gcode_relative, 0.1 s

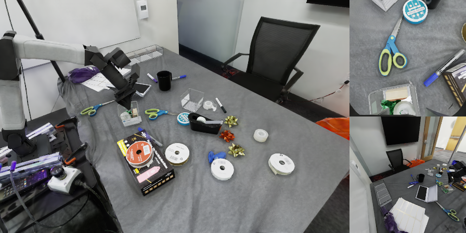R 443 -74 124, 40 -24 -89, -48 -88 2, 59. Camera 273 -728 608, 40 62 -67, 81 -58 -5

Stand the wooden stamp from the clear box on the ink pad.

G91 G1 X3.9 Y1.4 Z-1.5 A0.4 B0.0 C0.8 S59.2
